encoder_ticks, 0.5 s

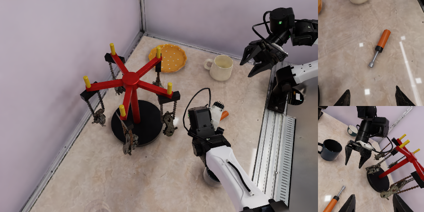R joints 16 40 42 -24 -48 -58, 190 -212 289, 38 89 -26, 76 -14 63, 48. L joints -52 109 80 -23 24 35, 247 -30 131, 2 -70 -71, -99 6 -9, 59. Camera 242 413 885, 23 -50 -83, -91 -41 0
2236,2503,2525,1770,1504,1384,48,1453,3284,2963,1787,2326,2443,59

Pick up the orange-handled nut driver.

2239,2509,2572,1679,1423,1276,48,1416,3491,3248,1555,2391,2609,58
